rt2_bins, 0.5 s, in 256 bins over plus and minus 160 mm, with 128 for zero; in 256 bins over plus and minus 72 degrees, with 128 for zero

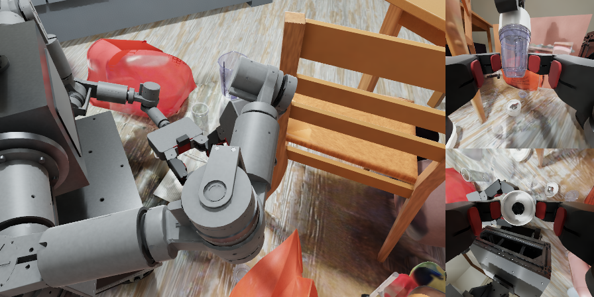R 431 -122 392, -10 38 -92, -1 -92 -39, 59. L 408 -84 313, 19 -98 5, -98 -19 -3, 39. Camera 190 -667 1179, 27 60 -76, 91 -41 0

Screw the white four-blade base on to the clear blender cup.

0 128 128 128 128 128 128 140 128 127 132 128 128 128 187
